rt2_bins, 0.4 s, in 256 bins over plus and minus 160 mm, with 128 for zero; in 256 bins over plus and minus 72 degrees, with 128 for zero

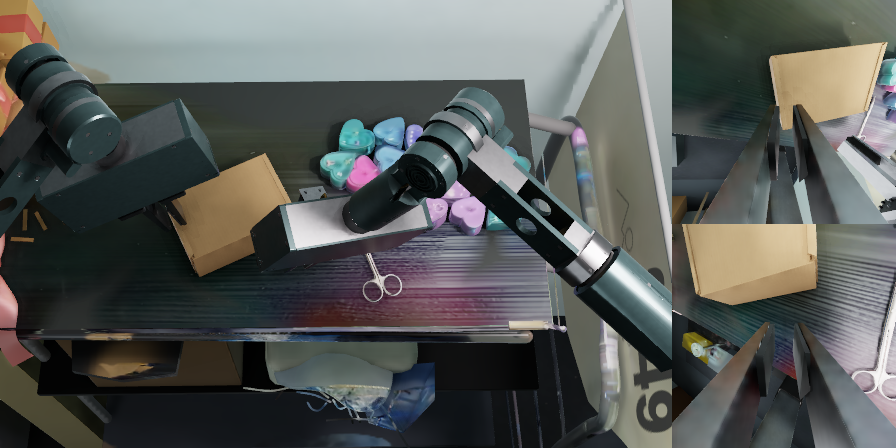R 440 40 56, 12 40 -91, 31 -89 -35, 14. L 476 174 89, 5 -19 -98, 32 -93 19, 10. Camera 62 3 947, 42 0 -91, -1 -100 0

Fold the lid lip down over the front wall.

0 114 86 155 117 132 114 108 123 162 145 130 129 113 119
